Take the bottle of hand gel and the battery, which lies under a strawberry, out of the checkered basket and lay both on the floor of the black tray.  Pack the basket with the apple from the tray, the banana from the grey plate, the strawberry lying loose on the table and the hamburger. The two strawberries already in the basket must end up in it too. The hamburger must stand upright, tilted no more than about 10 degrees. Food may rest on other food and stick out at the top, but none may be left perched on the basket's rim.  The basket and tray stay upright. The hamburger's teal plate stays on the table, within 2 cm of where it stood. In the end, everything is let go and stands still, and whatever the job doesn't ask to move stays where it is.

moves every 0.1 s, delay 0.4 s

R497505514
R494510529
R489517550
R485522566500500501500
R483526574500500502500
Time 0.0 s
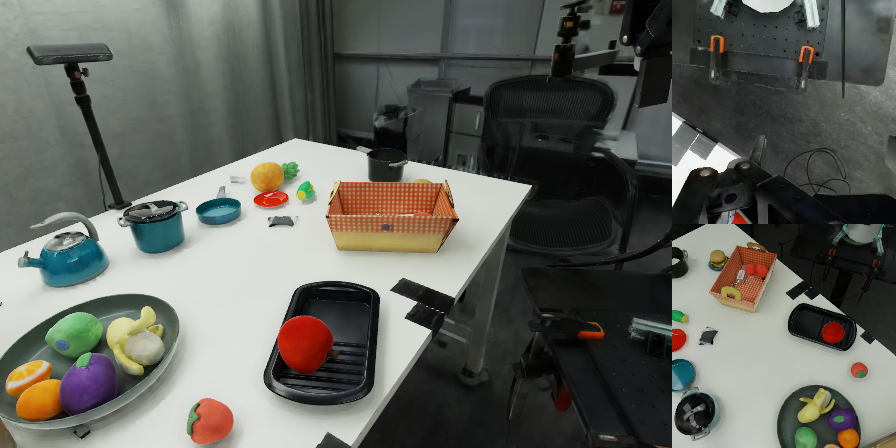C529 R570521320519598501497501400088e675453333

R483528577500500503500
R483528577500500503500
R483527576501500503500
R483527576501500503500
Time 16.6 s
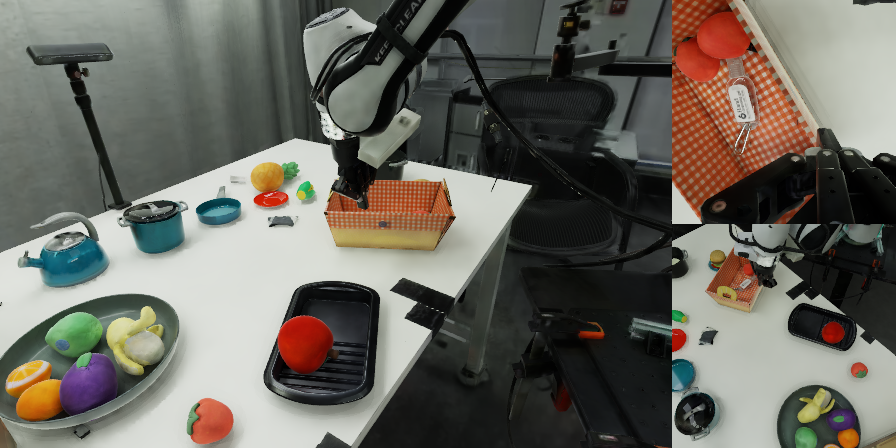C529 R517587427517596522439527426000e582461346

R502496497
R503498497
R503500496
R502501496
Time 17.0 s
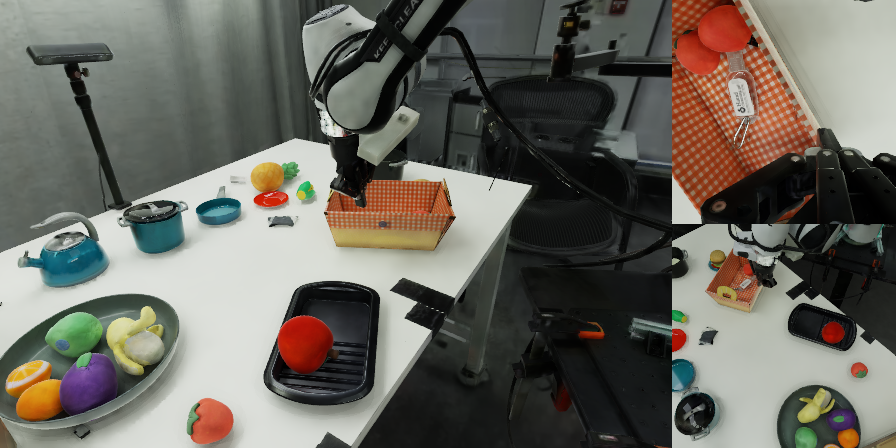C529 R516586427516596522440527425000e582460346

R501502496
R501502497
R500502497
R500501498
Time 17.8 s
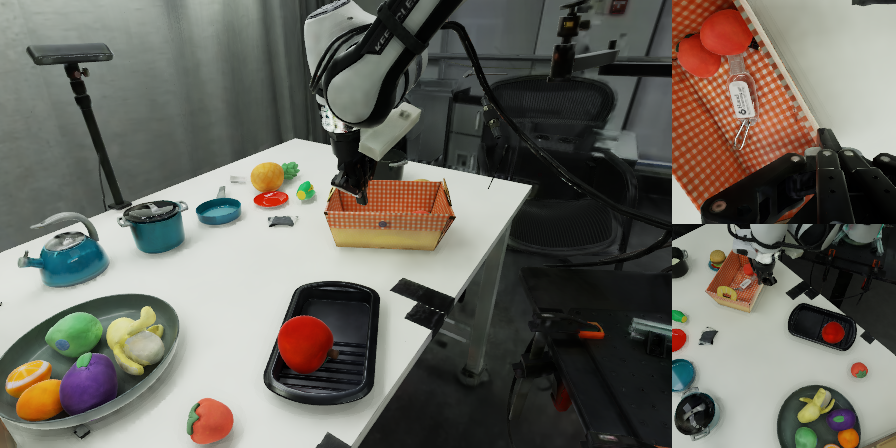C529 R517585427516597520440526425000e583460346

R508500512498498502540
R517500524495496503540
R529501541492494506540
R537502554490492508540
R538516557489491510534
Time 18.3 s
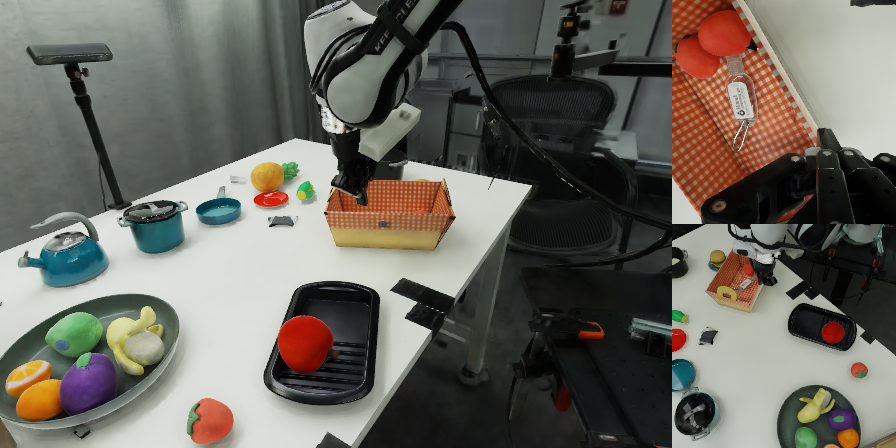C529 R517585426516597520440525424001e583460347

R535530554488490511525
R522548540491491509515
R511562529494493506505
R499565518498495503500
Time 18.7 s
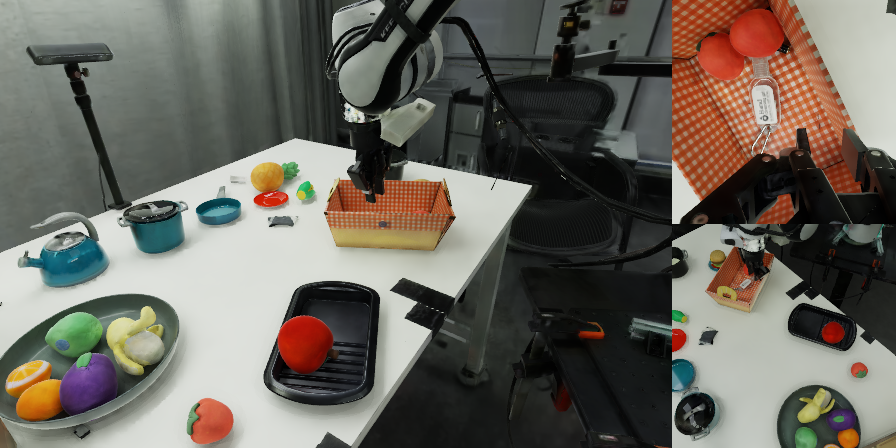C529 R528586439510599509444513418040e586460355

R491563513501497501500
R489553511
R490542512
R493532513
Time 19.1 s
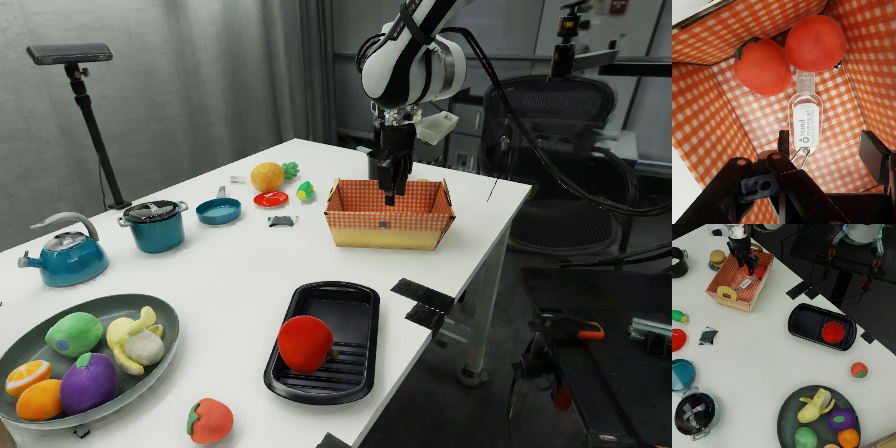C529 R536596447501600499449499414055e587462366

R495525514
R496518514
R497513514
R497510513
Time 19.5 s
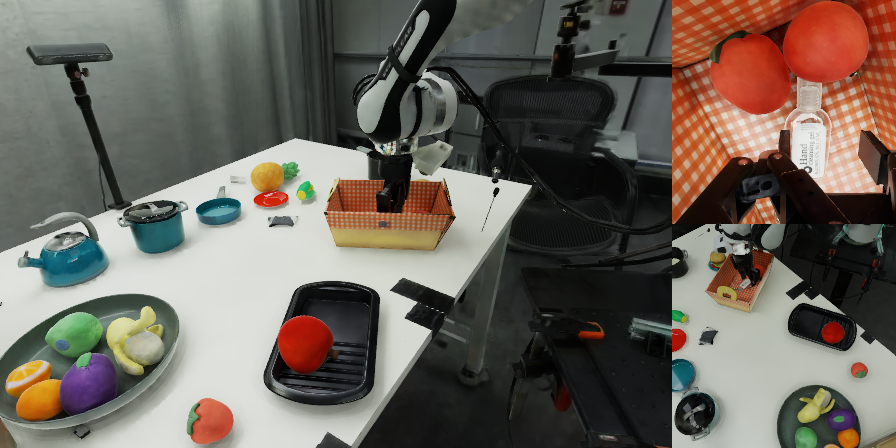C529 R535610447500600498451498413055e582469370

R497509512
R497509511502500500460
R497509511502500500460
R497509510502500500460
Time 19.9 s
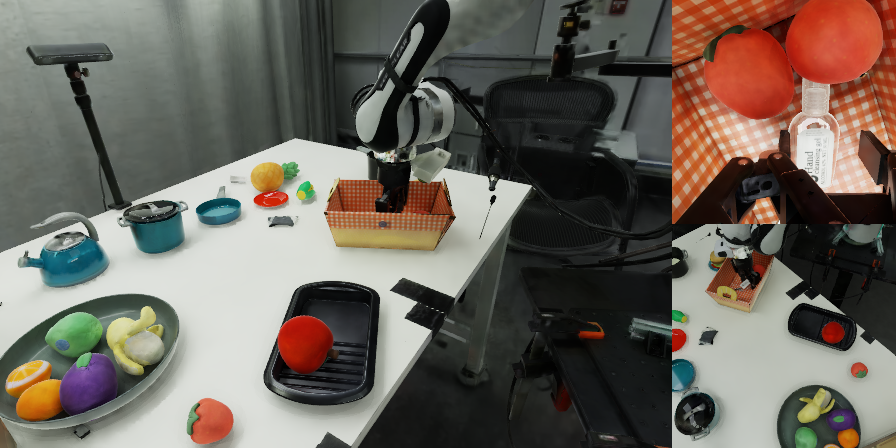C529 R535613447500600498451498413055e581472372

R498507507502500500460
R499505504501500500464
R500506502501500499464
R500506502501500499464
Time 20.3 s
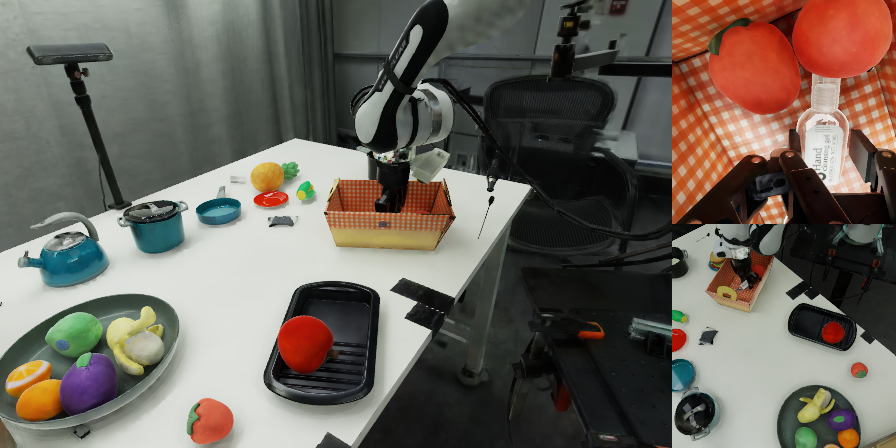C529 R534614449500600499451499413039e580473372

R500506502
R501506501
R501506501
R501506501
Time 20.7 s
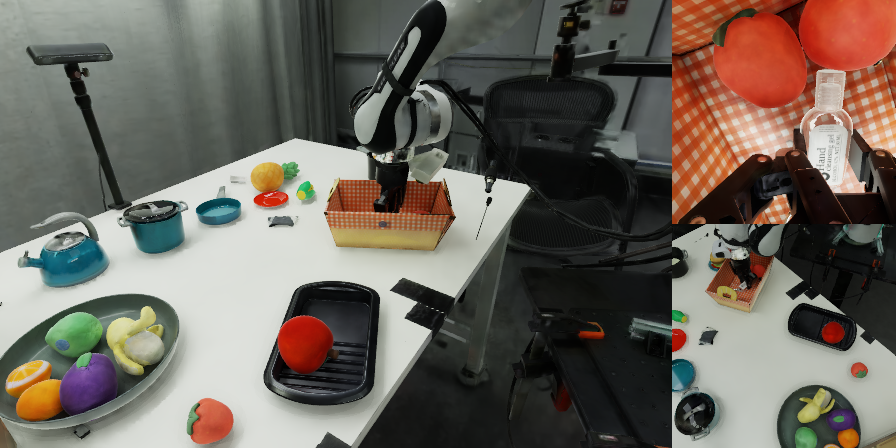C529 R534614450500600499451499413035e580473373

R501506501
R501505501
R501505501
R501505501
R501506501
R501506501
R501505501
R501505501
R501505501
R501506501
R501506501
R501505501
R501505501
R499496503
R498487506
R495472510
R494457512
R493437514499493498490
R493421514499485497490
R493410504499478497490
R495406495499475497490
R500421467498473497490
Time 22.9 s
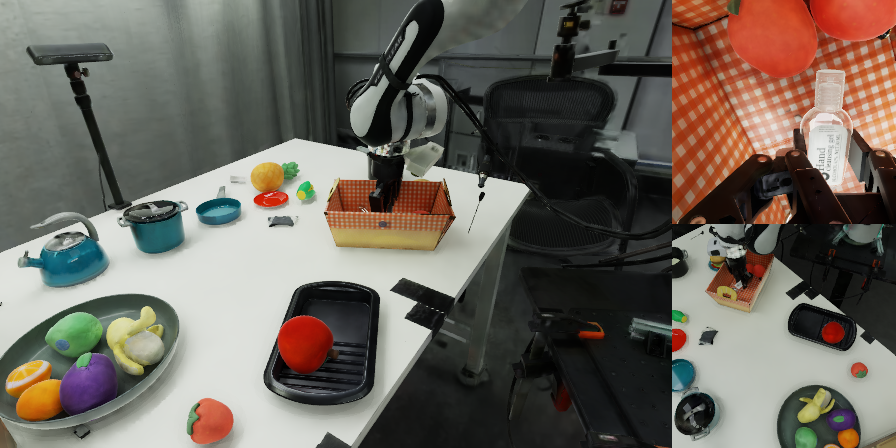C529 R530609454498600501452500412035e581473373

R505437444499472497490
R508458422499471497490
R511472407499471496490
R513481401499471496490
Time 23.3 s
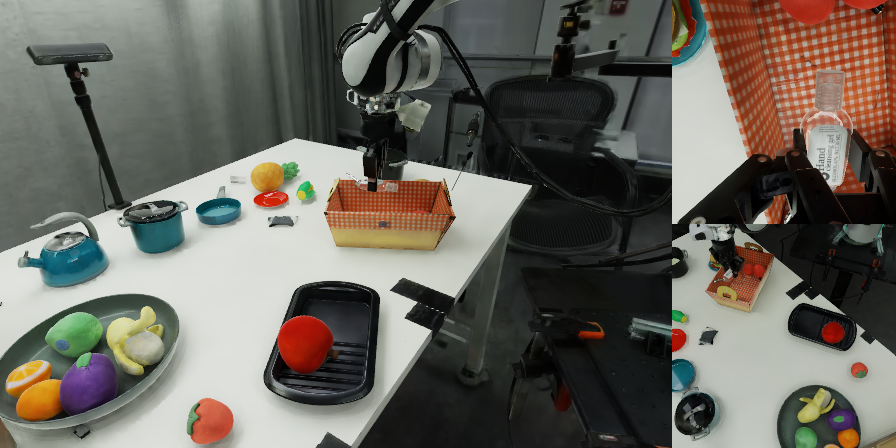C529 R524584458498600501474501403035e587465369

R513484403500471498490
R511487406501470499490
R509490409501470499490
R505496412502470499490
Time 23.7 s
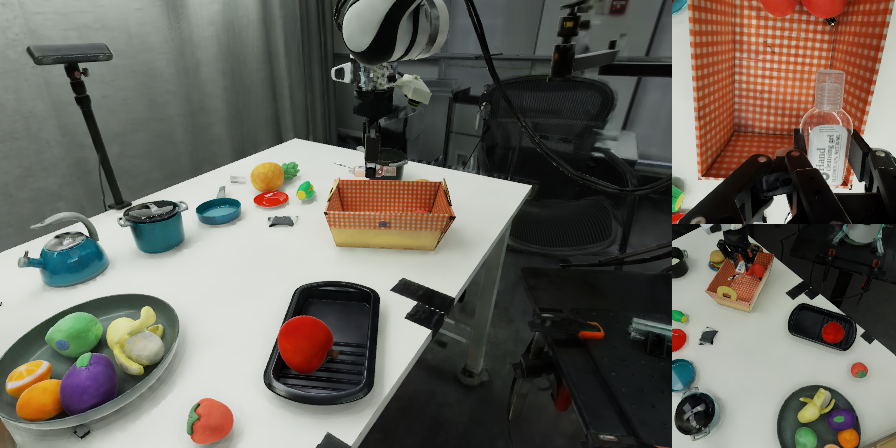C529 R521576440499600500499500400035e594456361

R500500414502471500490
R493509420502471500490
R488516425502470500490
R483523438502472499490
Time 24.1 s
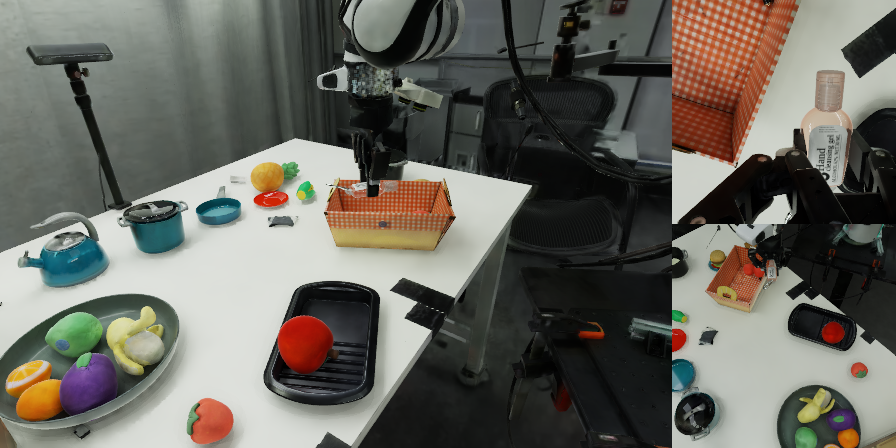C529 R518574414500600499529499404035e601450353

R480528450503474499490
R480529467503478499490
R481528479503482499490
R488518492502488499490
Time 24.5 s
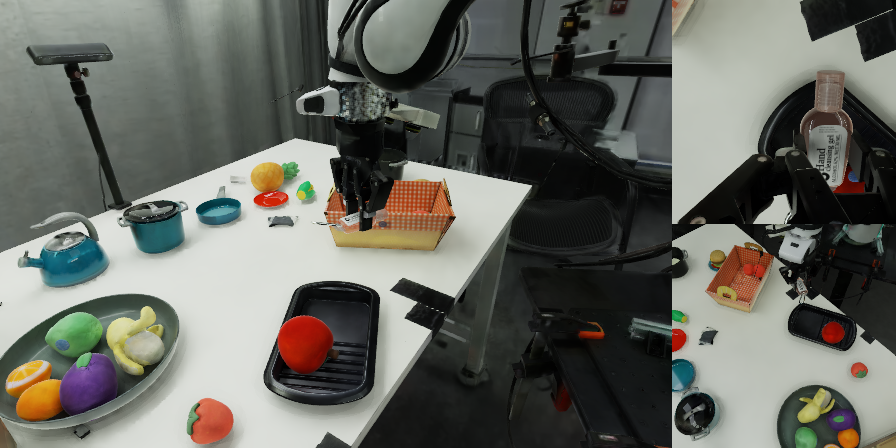C529 R512578389499600498556499417035e602448347

R493508499502493499490
R498500502502496499490
R501495502502498499490
R503493501
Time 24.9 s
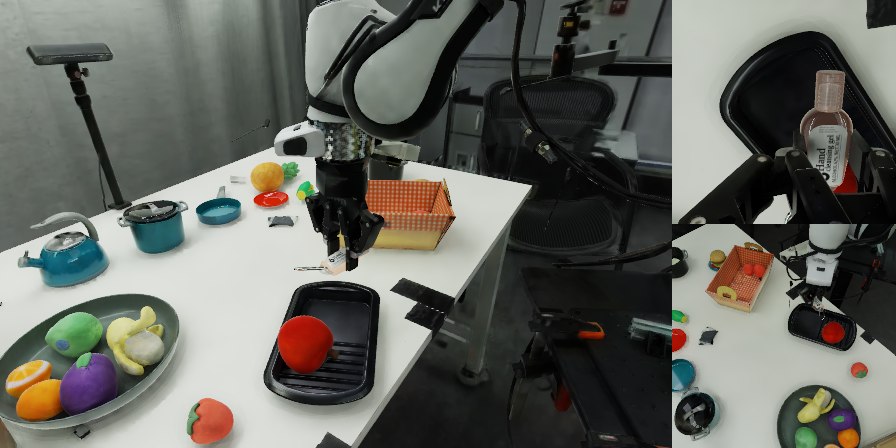C529 R505587376499600499572500430035e596451346

R504494501
R505495500
R505495500
R505495499
